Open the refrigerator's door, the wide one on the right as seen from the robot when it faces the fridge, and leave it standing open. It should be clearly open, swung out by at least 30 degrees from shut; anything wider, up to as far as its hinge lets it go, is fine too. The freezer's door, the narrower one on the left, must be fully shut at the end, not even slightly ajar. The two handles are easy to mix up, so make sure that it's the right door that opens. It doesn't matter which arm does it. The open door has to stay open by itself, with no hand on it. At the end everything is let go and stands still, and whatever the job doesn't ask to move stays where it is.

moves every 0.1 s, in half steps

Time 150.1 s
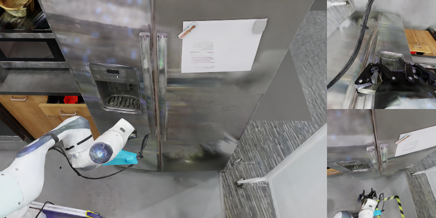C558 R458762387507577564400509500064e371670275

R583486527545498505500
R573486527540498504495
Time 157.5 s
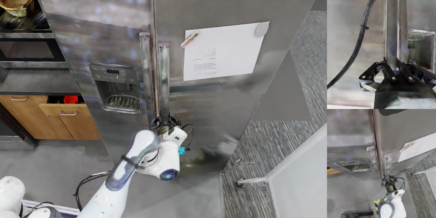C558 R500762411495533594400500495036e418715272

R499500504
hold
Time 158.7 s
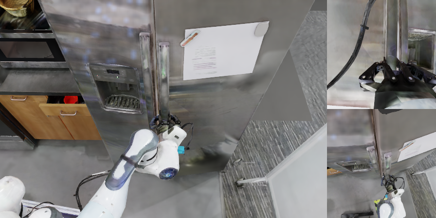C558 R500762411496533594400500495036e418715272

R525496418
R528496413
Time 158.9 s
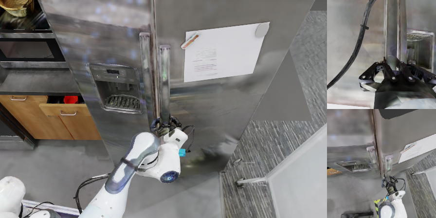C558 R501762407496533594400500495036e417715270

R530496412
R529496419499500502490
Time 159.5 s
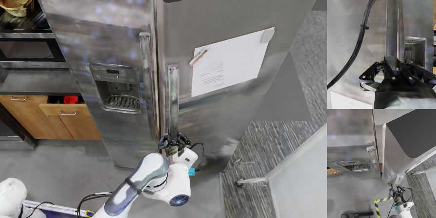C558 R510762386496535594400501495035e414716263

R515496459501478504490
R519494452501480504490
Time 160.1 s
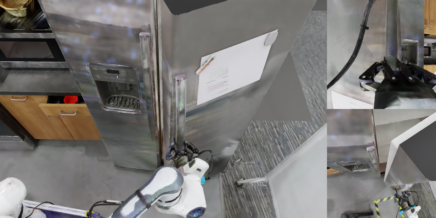C558 R516762375487535593401500486035e417721264

R546494427500494502490
R550494426500494502490
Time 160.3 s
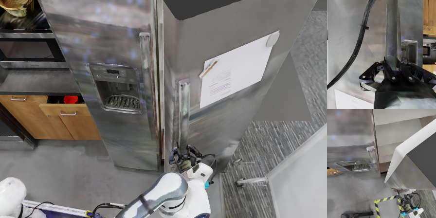C558 R519762371487534593401500486035e417723264

R552494427
R553496429
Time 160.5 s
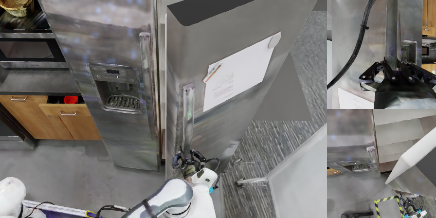C558 R523762366486534593401500486035e419725265

R552496434499498502490
R549496440
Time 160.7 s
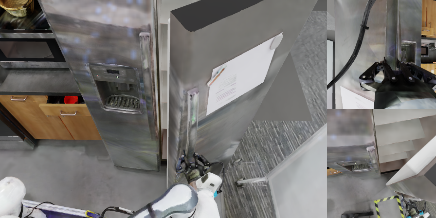C558 R526762362486533593401500485035e420727267

R538496453
R534496461498502500490
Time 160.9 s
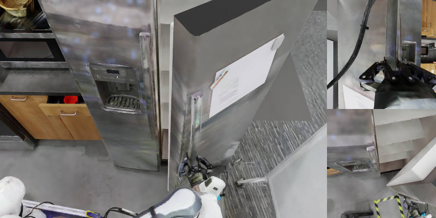C558 R528762359486533593401500486035e421729268

R531496466
R529496466498504500490
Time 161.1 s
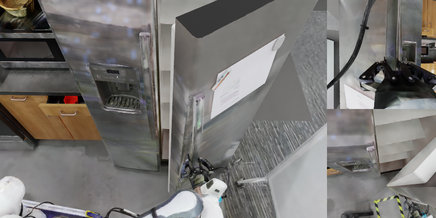C558 R530762358487533594401500486035e421730269

R526496471
R526496471496504501490
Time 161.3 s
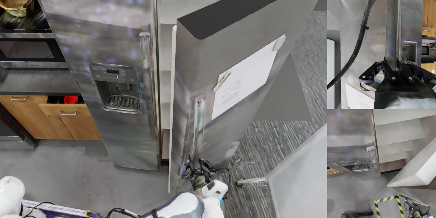C558 R531762357487532594401500487035e422730270

R526496471496504501490
R526496471496506501490
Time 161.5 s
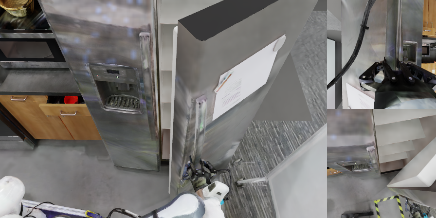C558 R532762356488532594401500487035e422731270

R522496474496504501490
R523496476496506501490
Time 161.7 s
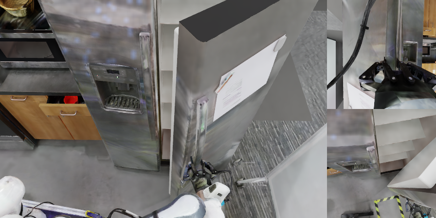C558 R532762355489532594401501488035e422731270

R523496476496506501490
R519496479494506501490
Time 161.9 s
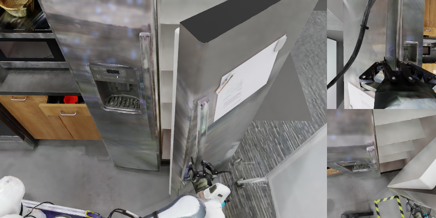C558 R533762355489532594401501488035e422731270

R517496479494504501490
R516496482494504501490
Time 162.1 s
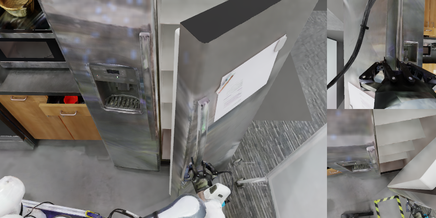C558 R533762354490532594401501489035e422731270

R516496482495504503490
R514496482497504503490
R514496482497504503490
R515496484497504503490
R513496484497504503490
R513496484497504503490
R513496484
R513496484
R513496484
R513496484
R513496484
R513496484
R513496484
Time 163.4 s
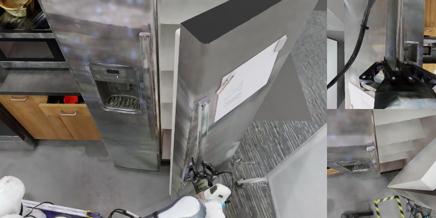C558 R533762354490532594401501489035e422731270

R502498493497504503532
R494500501497504503532
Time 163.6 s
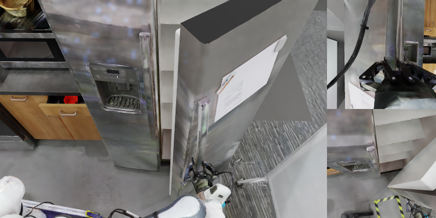C558 R534762354490533594401500490039e422731270

R495494487497506503540
R492482475498504500540
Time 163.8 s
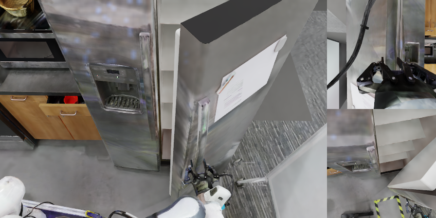C558 R534764352492533594400499492055e421731269

R491468463498506500538
R490458461498506499529
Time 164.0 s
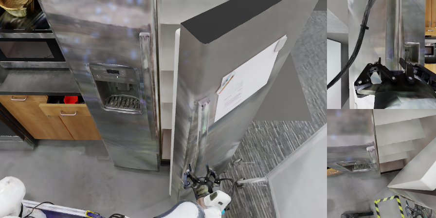C558 R535764348494533594400499494073e420731266

R489454466498506499520
R487458481498502499511
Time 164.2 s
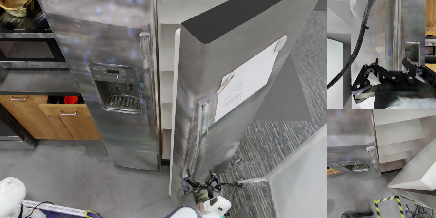C558 R535763344496533594400499496086e419730264

R485462491498502500500
R487466497
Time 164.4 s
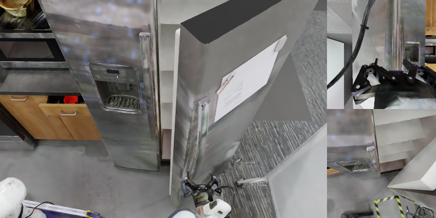C558 R535761341497533594400499497089e418729262

R488466501498502500500
R489466499
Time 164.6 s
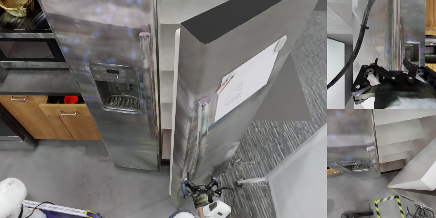C558 R535761340498533594400499498089e417729261

R489466499
R487466499498502499500
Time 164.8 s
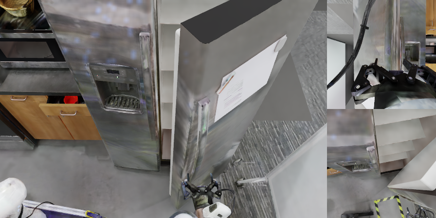C558 R535760339498533594400499499089e417728260

R487466499
R486468503
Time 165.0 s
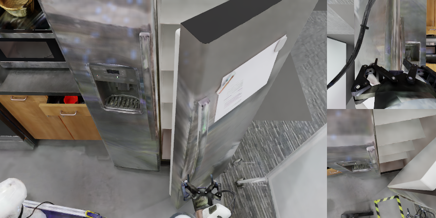C558 R535760337500534594400499500089e416728259

R487470507
R489472513
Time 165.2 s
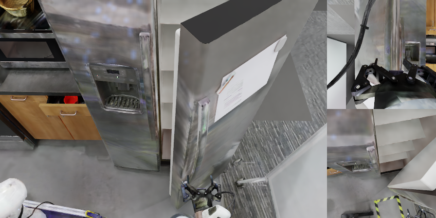C558 R534759336500534594400500500089e415727258

R490474517
R490474519
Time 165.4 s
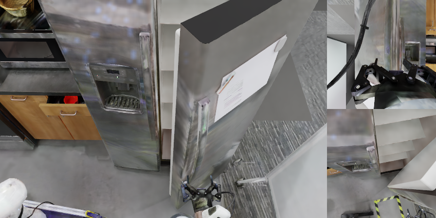C558 R534759337500534594400500500089e415727258

R490474519
R491476515
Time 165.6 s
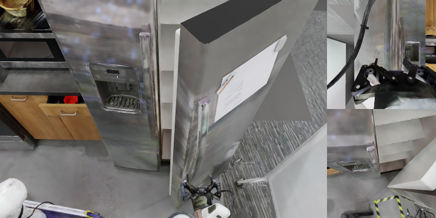C558 R534759337499534594400500499089e415727258

R494482510
R497488505
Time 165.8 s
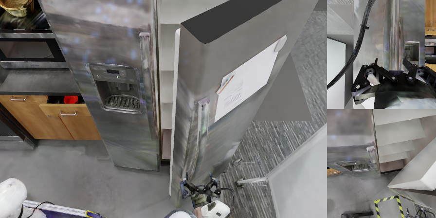C558 R533756339499535594400500499089e415725259

hold
R501504498
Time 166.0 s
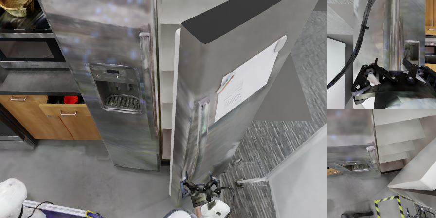C558 R533755339499535594400500499089e415724259

R501508496
R501506498
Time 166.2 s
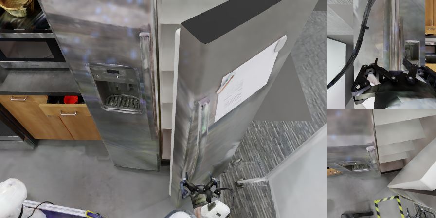C558 R533756339499535594400499499089e415724259

hold
hold
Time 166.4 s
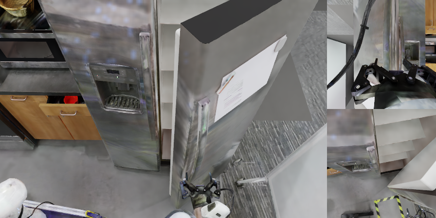C558 R533756338499535594400499499089e415724258

hold
hold
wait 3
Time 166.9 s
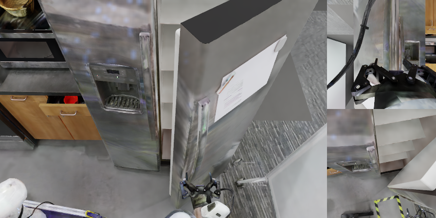C558 R533756338499535594400499499089e415724258

hold
hold
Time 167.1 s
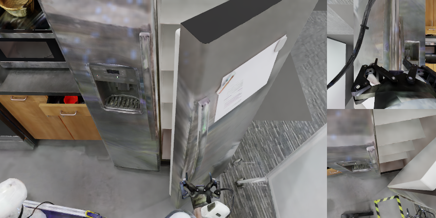C558 R533756338499535594400500499089e415724258

hold
hold
